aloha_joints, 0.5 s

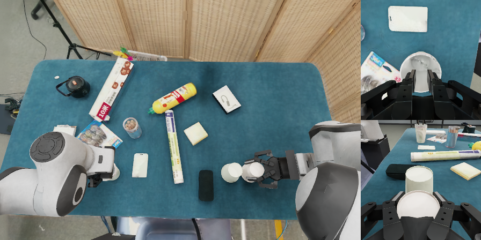R joints -1 30 -30 -133 58 93 144, 368 -280 72, -7 90 -44, 100 8 1, 48. L joints 2 -18 -3 -170 -2 153 41, 324 245 117, 1 0 -100, -100 -8 -1, 20. Camera 232 -36 865, 37 3 -93, 8 -100 0
[0.029, -0.312, -0.053, -2.965, -0.035, 2.662, 0.712, 0.24, -0.014, 0.527, -0.532, -2.316, 1.011, 1.620, 2.514, 0.56]

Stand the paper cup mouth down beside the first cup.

[0.032, -0.280, -0.061, -2.950, -0.033, 2.668, 0.704, 0.24, -0.026, 0.535, -0.524, -2.311, 1.011, 1.619, 2.505, 0.56]
